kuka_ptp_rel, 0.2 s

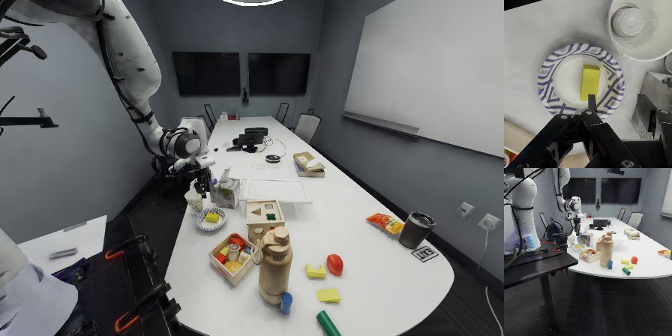R joints 18 28 2 -131 -5 161 73, 490 185 152, 1 0 -100, 76 65 1, 47. Camera 221 -412 597, 62 64 -45, 72 -70 -1

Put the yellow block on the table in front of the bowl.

PTP_REL {A1 -0.50, A2 1.75, A3 -0.42, A4 0.35, A5 0.16, A6 1.35, A7 0.15}
